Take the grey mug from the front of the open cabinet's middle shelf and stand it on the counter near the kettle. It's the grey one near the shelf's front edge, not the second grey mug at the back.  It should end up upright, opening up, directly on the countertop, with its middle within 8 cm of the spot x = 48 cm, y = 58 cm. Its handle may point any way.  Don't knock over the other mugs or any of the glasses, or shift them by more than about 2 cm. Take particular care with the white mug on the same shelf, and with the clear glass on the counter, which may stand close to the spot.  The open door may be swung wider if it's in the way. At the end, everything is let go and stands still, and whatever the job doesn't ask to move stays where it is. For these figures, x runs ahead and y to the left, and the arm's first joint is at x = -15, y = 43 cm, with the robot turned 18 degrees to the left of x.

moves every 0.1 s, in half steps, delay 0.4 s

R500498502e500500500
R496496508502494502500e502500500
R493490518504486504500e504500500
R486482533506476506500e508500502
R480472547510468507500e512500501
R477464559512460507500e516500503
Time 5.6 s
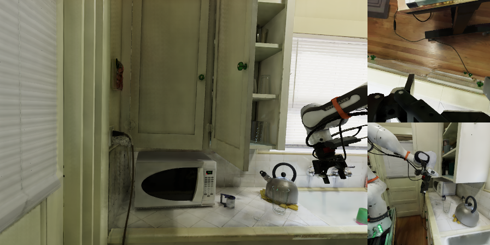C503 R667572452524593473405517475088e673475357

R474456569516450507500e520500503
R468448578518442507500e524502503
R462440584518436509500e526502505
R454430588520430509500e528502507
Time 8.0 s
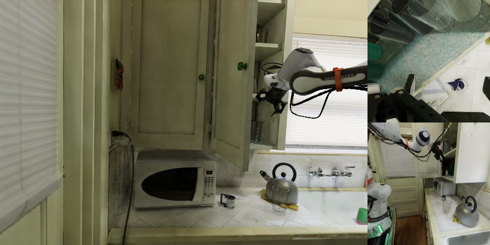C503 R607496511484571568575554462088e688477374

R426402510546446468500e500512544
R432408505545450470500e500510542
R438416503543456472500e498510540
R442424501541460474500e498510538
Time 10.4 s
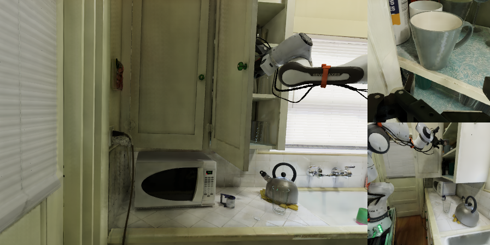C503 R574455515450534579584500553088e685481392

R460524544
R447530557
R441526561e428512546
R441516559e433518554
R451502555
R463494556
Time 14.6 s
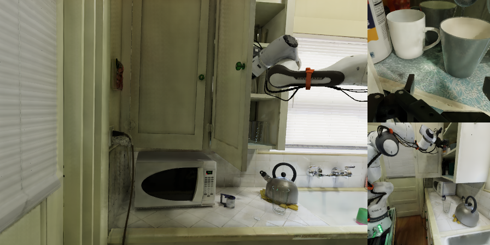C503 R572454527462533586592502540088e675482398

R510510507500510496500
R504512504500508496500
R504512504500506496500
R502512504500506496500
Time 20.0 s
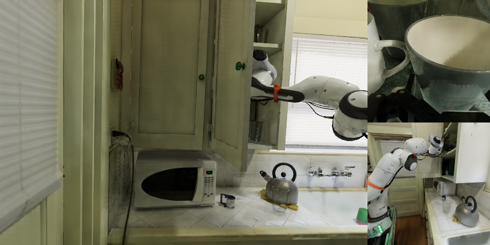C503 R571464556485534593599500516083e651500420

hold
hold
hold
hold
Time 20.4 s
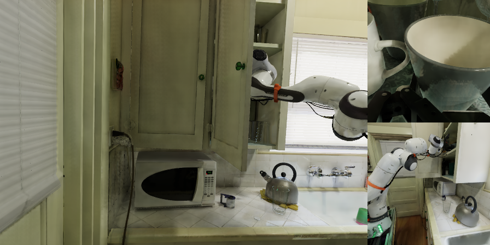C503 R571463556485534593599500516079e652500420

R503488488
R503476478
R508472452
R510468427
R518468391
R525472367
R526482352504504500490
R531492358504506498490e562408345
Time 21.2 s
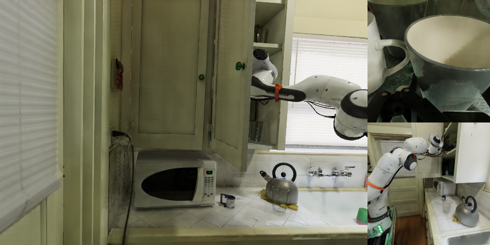C503 R571463554484535592599500517079e654498418

R525510395504508496490e538434372
R522516413506508498490
R511512443506506500490
R513498435504502504490
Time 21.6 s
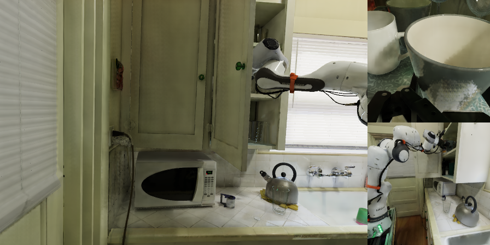C503 R574457537481536591598502520079e665487406

R510484429504500508490
R514472421504500508490
R516468429505498510490
R519466437503496512490
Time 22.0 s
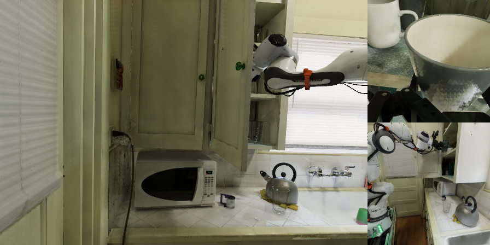C503 R577461522486537592599497516079e671479391

R518468459503496512490
R519470477503496512490
R515472489503498510490
R514472495503498510490
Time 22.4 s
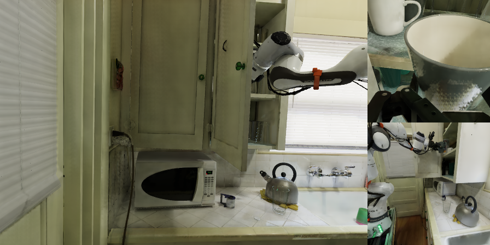C503 R577462512488536593599495514079e676478386

R512472495503498510490
R510470495503498510490
R508474496502498508490
R506482496500498506490
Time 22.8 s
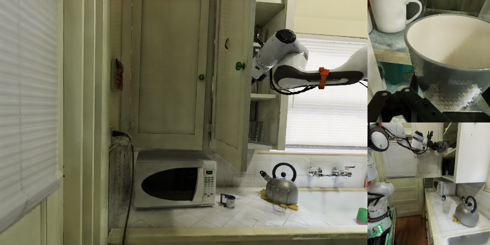C503 R578462509487536592599496516079e680478386

R502490498
R496496498
R494500498
R494502500
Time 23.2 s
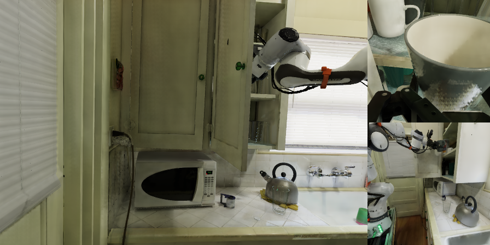C503 R579459508485534593599499516079e682479386

hold
R500500504
R500500506
R500498506
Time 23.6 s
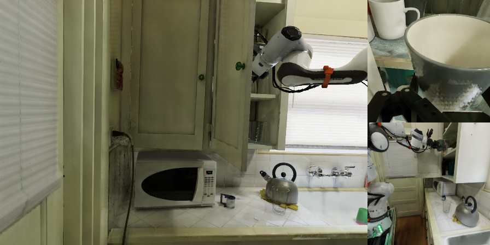C503 R579458508484535592599500517079e683479387

R500498504
R498496502
R498496500
R498496500
R498496502
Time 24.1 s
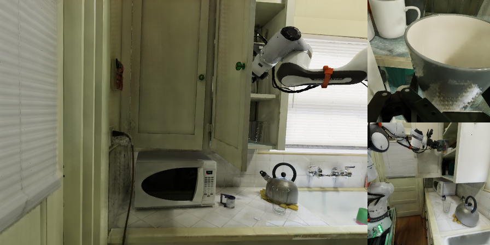C503 R579459508484535592599500517079e683479387

R500496502
R500496502
hold
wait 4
R508518498500504500490
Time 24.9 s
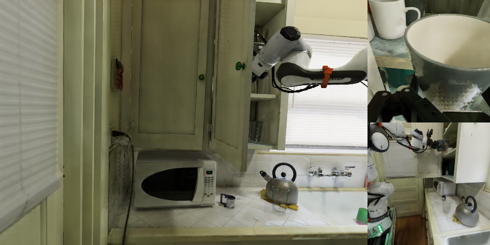C503 R579458508485535593599500516079e683479387

R516536495500506500490
R534574490500514500490
R549608481500518500490
R563640473498522500490
R570660464498522500490
R574670462496522500490
R574674462498522502490
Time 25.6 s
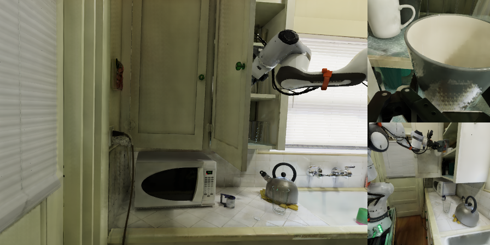C503 R581462509489533594599500511079e684479386

R568676466498516502490
R562676469498512502490
R555676473498508502490
R549676479498508502490
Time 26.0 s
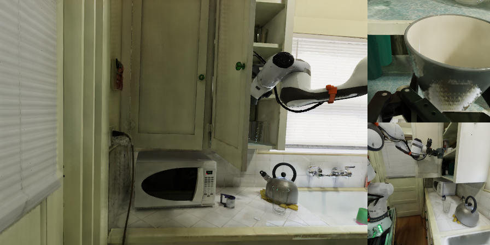C503 R589485508502534594600499498079e688479384

R545676484498506502490e504500492
R542678490500506502490
R538678494500506502490
R534680498500506500490
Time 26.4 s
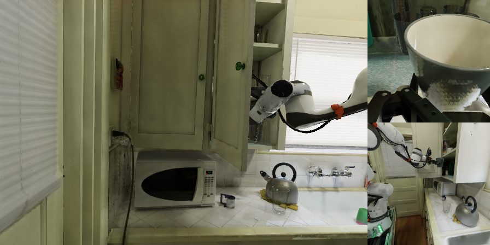C503 R596511506510534594599499490079e691480382

R530680502500508500490
R528678509500508500490
R523676521500506500490
R518674531
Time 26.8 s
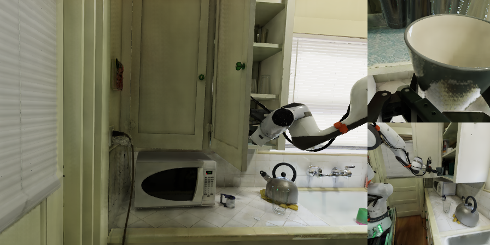C503 R602537506513534593599500486079e688479382

R514672547
R511668560504504496490
R506660574506504494490
R506662582506504494490
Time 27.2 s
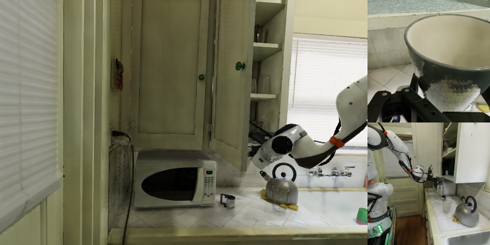C503 R606563507515536592599501483079e671478383

R506658578504504494490
R508652570
R511630556
R510610544
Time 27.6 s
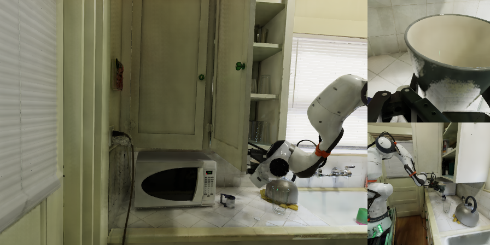C503 R607586514515536592598502483079e640483382

R512596529
R513586519
R517580513
R518576509
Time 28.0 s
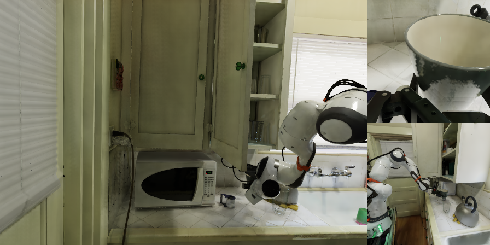C503 R606607522517534593598499482079e617500388

R520562507
R520550505
R520536505
R520528505
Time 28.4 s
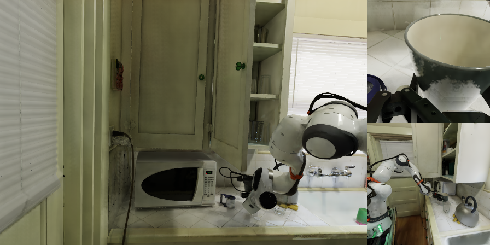C503 R605619524517534593599499483079e610510393

R522524505
R524522503
R526514503
R526508503
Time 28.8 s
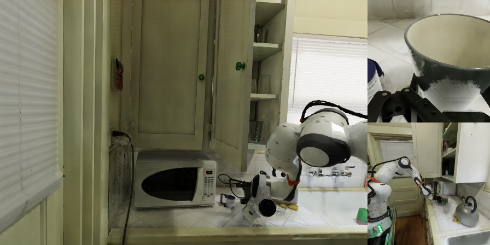C503 R605627525516535592599498483079e607516395

R526504501
R526504499
R526504499
R526504499
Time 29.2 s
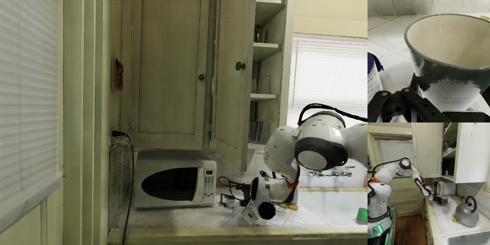C503 R605630525516535592599499483079e606518396

R524504499
R520504495
R516504493
R512504491
R509504490
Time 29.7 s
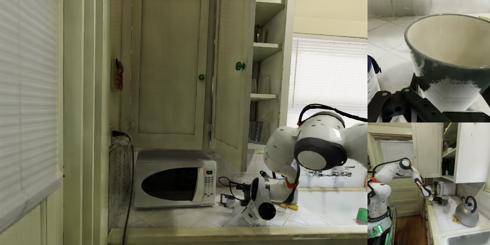C503 R606630526516534593598499483079e606518397

R509504490
R509504490
R509504490
R507504490498500500514
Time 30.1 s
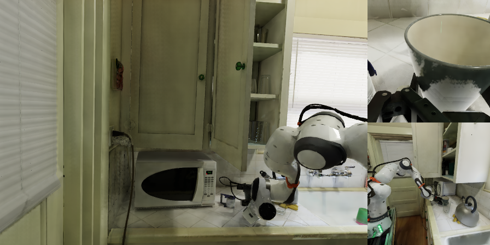C503 R607630526517533593598500482079e607518398

R505504490498500500510
R504504494498500500510
R500502496500500500505
R494494502
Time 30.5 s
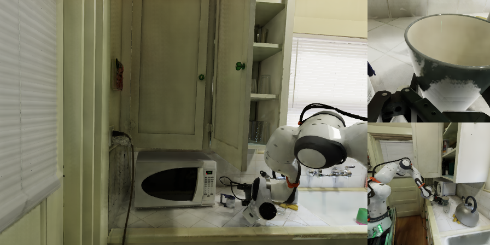C503 R607630526517534593598500482079e607518398

R492492504
R492490504
R494492504
R494494504
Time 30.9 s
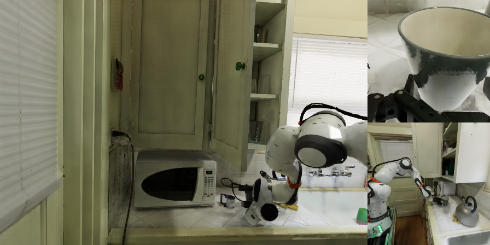C503 R609632525518535592598499481089e607517398

R496496504
R496498504
R493498484
R490496466
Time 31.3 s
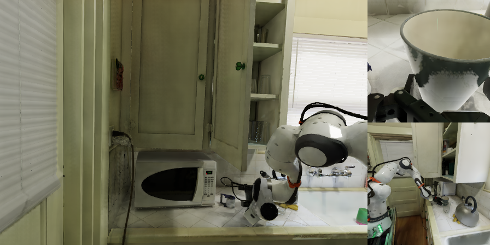C503 R608631525518535592598500481089e608517398

R489494442
R492490424
R496474412
R499460408
R503442408500506500500
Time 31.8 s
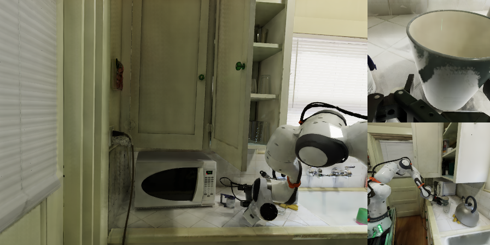C503 R607631523516535592598500482089e607516397

R507428410498506500500
R512428419498506498500
R514434427496506498500
R517448443496508496500
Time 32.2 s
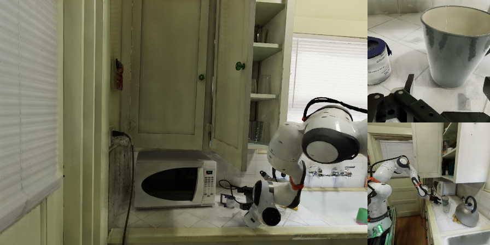C503 R603628513514534593599500485089e608511390

R520460457496508496500
R521474473498506496500
R519484483498506496500
R520490491500506496500
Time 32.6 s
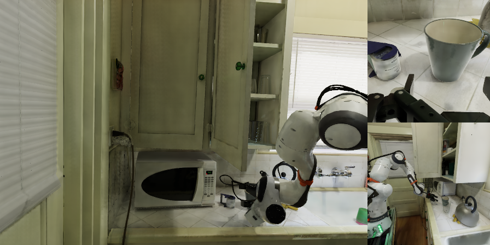C503 R600620503514533593599502485089e613501383

R516492493500506494500
R514492495500504496500
R514492495500504496500
R512492495
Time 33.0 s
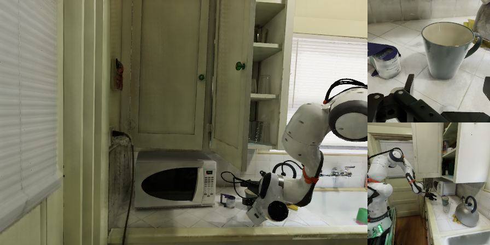C503 R601617499515534593599502484089e617497381

R508494498
R504496498
hold
hold
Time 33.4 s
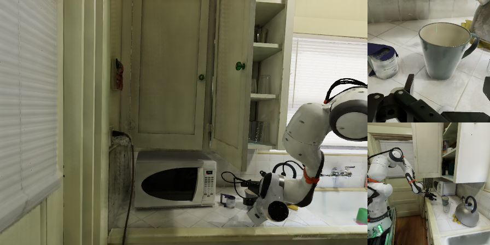C503 R602616498516534593598501483089e617496380

hold
hold
hold
hold
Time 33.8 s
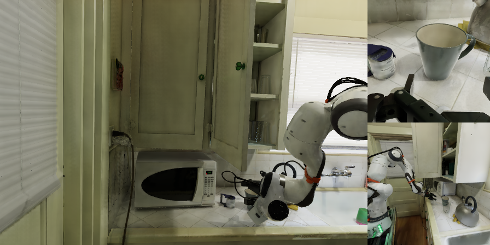C503 R603615498517534592598500482089e618496380

hold
hold
hold
hold
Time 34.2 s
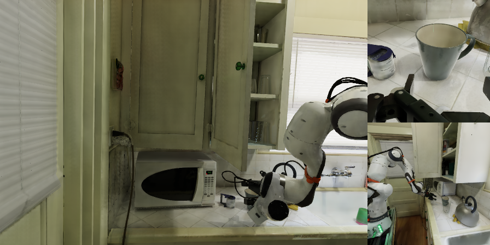C503 R603615498517534592598500482089e618496380

hold
hold
hold
hold
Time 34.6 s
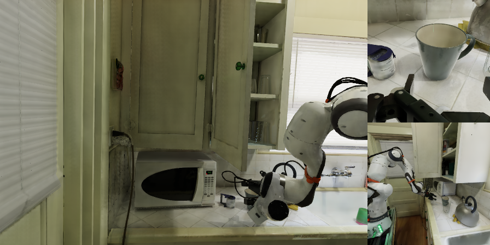C503 R603615498517534592598500482089e618496380

hold
hold
hold
hold
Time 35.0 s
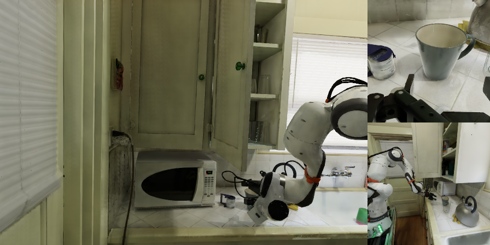C503 R603615498517534592598500482089e618496380

done
